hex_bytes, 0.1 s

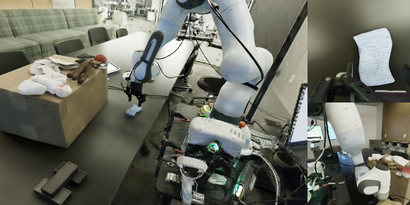R -34 601 914, 0 100 0, 81 0 -58, 80. Camera 666, 8 53 84, 99 -15 0

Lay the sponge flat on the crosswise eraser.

80080B88D80080080015C
